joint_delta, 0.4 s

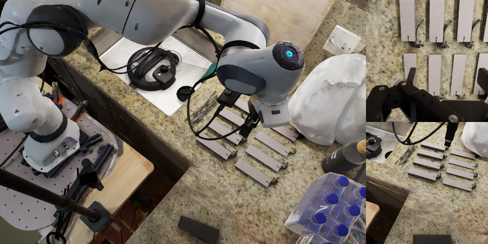R joints -28 31 -40 -87 21 111 20, 586 354 333, 0 -1 -100, 0 100 -1, 79. Camera 627 -63 1157, -24 33 -91, 81 59 0

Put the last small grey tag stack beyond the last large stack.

done
